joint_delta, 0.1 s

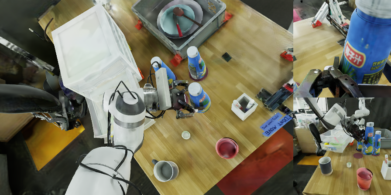R joints -1 38 10 -98 -76 109 -50, 694 -112 203, 19 -86 -48, -98 -22 -1, 67. Camera 467 -203 979, 26 35 -90, 11 -94 -33

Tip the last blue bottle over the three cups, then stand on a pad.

R537394537364585417571460
